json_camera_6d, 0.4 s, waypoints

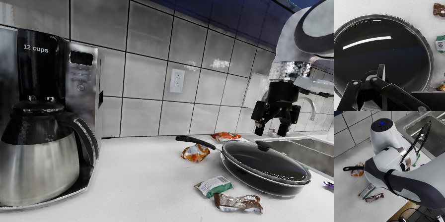R 323 78 422, -12 97 20, -97 -7 -24, 87. Camera 297, 14 -97 -20
{"arm": {"position": [0.323, 0.078, 0.422], "rotation": [0.220, 0.226, -0.949, -0.969, -0.066, -0.240], "gripper": 0.087}}

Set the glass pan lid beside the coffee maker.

{"arm": {"position": [0.360, 0.088, 0.488], "rotation": [0.228, 0.230, -0.946, -0.965, -0.079, -0.251], "gripper": 0.087}}
